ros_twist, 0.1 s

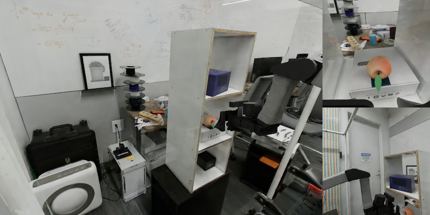R 563 -125 -167, 95 -15 -27, -16 -99 -1, 74. Camera 88 553 239, 79 -48 -38, -51 -86 3

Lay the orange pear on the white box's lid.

twist: {linear: {x: 0.004, y: -0.008, z: 0.010}, angular: {x: -0.01, y: -0.01, z: -0.06}}
gripper: {position: 0.074}
